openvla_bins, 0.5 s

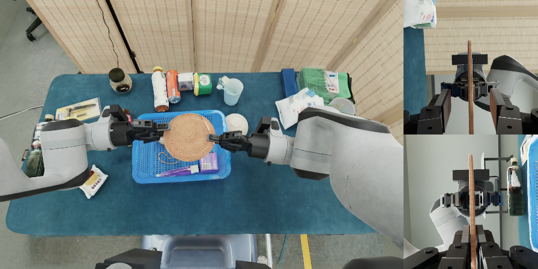R 35 13 632, -99 -15 8, 1 39 92, 5. L -111 -14 644, 100 -9 2, -2 -38 -92, 36. Camera 834, -1 -38 -92

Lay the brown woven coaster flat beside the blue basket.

177 133 112 125 144 121 0 104 124 124 137 116 144 108
